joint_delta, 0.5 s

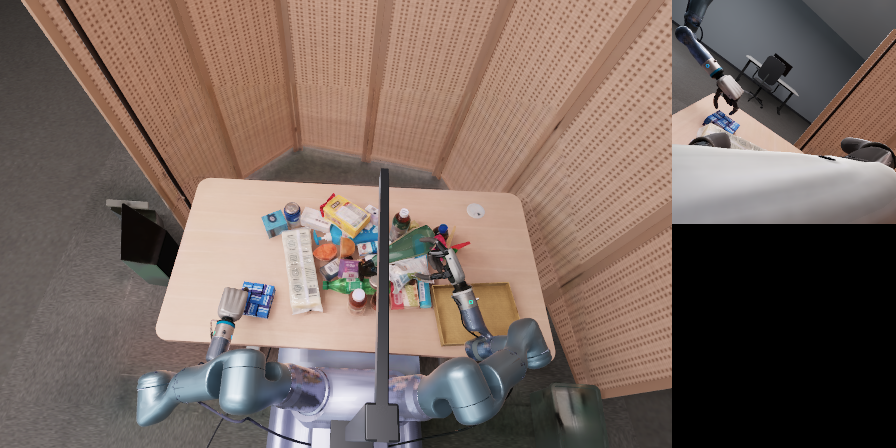R joints 28 -92 3 -67 -90 94 65, 393 -188 308, -4 99 11, 79 -4 61, 93, tips -34 72 129, -47 156 131, -46 75 91, -54 66 72, -70 68 55. L joints 6 -90 -15 -76 95 61 36, 285 388 63, 21 -2 -98, 97 -11 21, 51, tips -3 88 124, 12 133 140, 18 75 88, 38 80 89, 57 85 83. Camera -96 35 1308, 51 3 -86, 7 -100 1

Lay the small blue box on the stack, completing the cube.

R500500500500500500500507t500501500i500499500r500500500 L498688424183339432668507t500500500i500499500m500500500r500500500l500500500
